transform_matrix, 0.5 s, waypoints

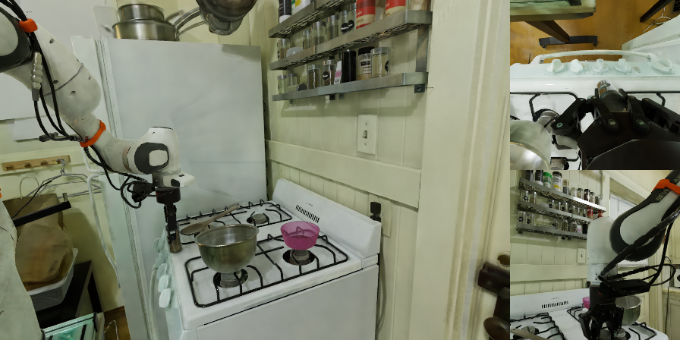R 327 319 86, -3 0 -100, 4 100 0, 44. Camera 273 -532 468, 38 90 -22, 91 -40 -6
matrix: -0.999 0.041 -0.033 0.327 0.041 0.999 0.003 0.319 0.033 0.002 -0.999 0.086; gripper: 0.044

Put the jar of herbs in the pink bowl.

matrix: -1.000 0.029 -0.002 0.332 0.029 1.000 -0.003 0.313 0.002 -0.003 -1.000 0.111; gripper: 0.003
